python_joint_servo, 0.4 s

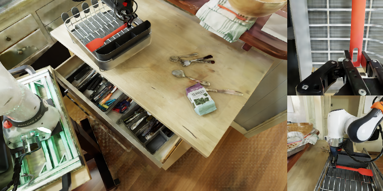R joints 17 24 9 -116 -6 139 17, 535 265 112, -2 0 -100, -22 98 1, 21. Camera 242 -433 778, 22 40 -89, 88 -48 1
arm.servo_j([0.305, 0.410, 0.154, -2.028, -0.106, 2.431, 0.300])
arm.gripper.move(0.021)

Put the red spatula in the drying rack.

arm.servo_j([0.315, 0.495, 0.141, -1.984, -0.128, 2.486, 0.316])
arm.gripper.move(0.000)
